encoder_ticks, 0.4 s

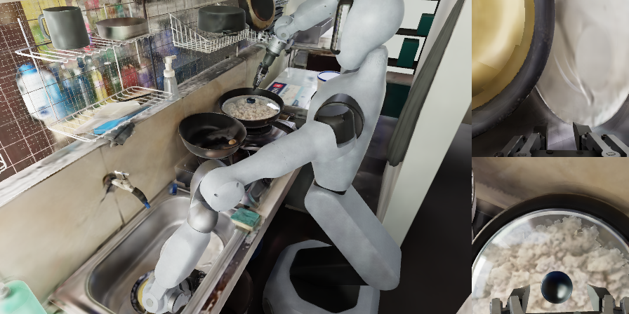R joints -70 -71 17 110 130 -24 -33, 464 -303 463, 39 18 -90, 43 -91 0, 64. L joints 167 35 -45 -50 -120 18 68, 305 442 21, 1 -70 -72, 3 -72 70, 28. Camera -82 953 998, 37 -73 -57, -89 -46 0
1248,1237,2236,3300,3522,1772,1672,64,3945,2441,1534,1480,682,2256,2823,28

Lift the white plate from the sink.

1248,1237,2236,3300,3522,1772,1672,65,3957,2459,1558,1493,651,2242,2834,28
